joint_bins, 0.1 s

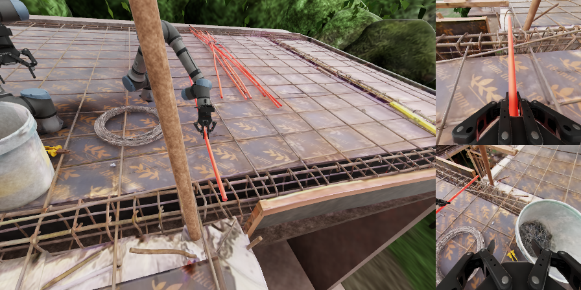R joints -72 -53 -111 -77 83 16, 371 -404 426, 49 2 -87, 0 -100 -2, 88. L joints -80 -123 -102 -16 64 37, 749 226 89, 52 -35 -78, -56 -83 0, 21. Camera 1401 -472 796, -49 61 -62, 72 68 10

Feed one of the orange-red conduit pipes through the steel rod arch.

128 128 128 128 128 128 255 127 126 131 128 129 127 0
